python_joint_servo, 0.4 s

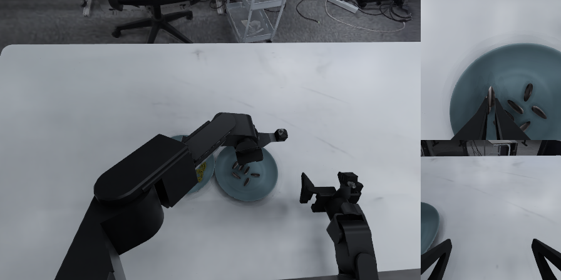R joints 7 12 -8 -105 -14 3 32, 425 -303 72, 92 -3 -38, -3 -100 0, 99. L joints 64 6 -81 38 52 -39 -54, 513 -125 36, 4 -30 -95, -100 -8 -1, 8. Camera 203 55 755, 45 -8 -89, -7 -100 6
right.servo_j([0.122, 0.209, -0.146, -1.831, -0.239, 0.055, 0.555])
right.gripper.move(0.099)
left.servo_j([1.110, 0.110, -1.416, 0.656, 0.915, -0.675, -0.941])
left.gripper.move(0.008)

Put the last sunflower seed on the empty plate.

left.servo_j([1.093, 0.125, -1.427, 0.645, 0.919, -0.680, -0.945])
left.gripper.move(0.007)
